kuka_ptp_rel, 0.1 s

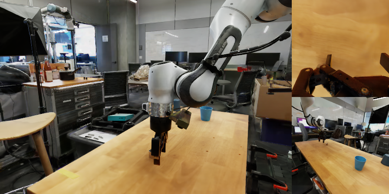R joints 13 27 14 -120 -11 146 22, 517 265 40, 0 0 -100, -23 97 0, 88. Camera 251 817 400, 50 -84 -21, -86 -51 0

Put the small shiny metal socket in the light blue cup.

PTP_REL {A1 -0.51, A2 0.06, A3 -0.05, A4 0.53, A5 0.19, A6 -0.49, A7 -0.82}
